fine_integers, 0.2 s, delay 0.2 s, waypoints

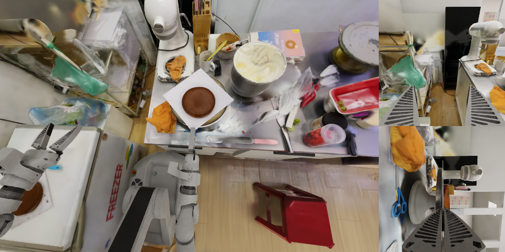R 384 -265 116, 100 -1 -2, 2 1 100, 2. L 343 254 240, 93 0 -35, 0 -100 0, 119. Camera 221 -314 731, 28 11 -95, 7 -99 -9
38396,-26493,11618,12186,12186,11916,186,34270,25438,24045,25835,-63,17832,11904

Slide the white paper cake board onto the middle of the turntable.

38054,-26745,11573,12234,12288,11973,1580,34270,25438,24045,25835,-63,17832,11873
